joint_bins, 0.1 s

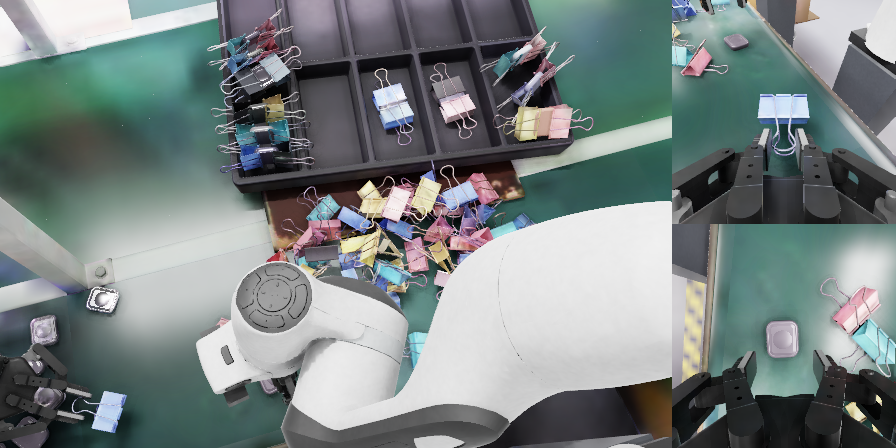R joints 30 19 24 -134 -9 155 -85, 304 136 79, -2 9 -100, 99 17 0, 52. L joints -73 -77 108 -124 39 93 68, 333 425 63, -38 -69 -61, -89 45 4, 22. Camera 158 89 936, 36 -10 -93, -27 -96 0

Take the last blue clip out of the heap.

128 128 128 128 128 128 128 154 127 127 131 128 129 131 129 0
